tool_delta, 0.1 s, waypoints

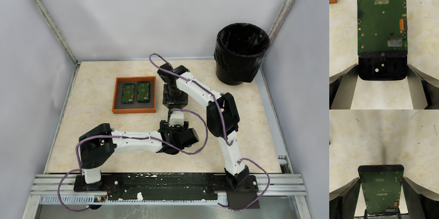R 19 863 509, 3 98 20, 100 -2 -7, 63. L 11 882 379, 5 61 79, 100 2 -7, 70. Camera 966, -3 87 49, 100 4 0

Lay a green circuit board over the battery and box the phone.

R494500500500499500487 L500500500499500500487
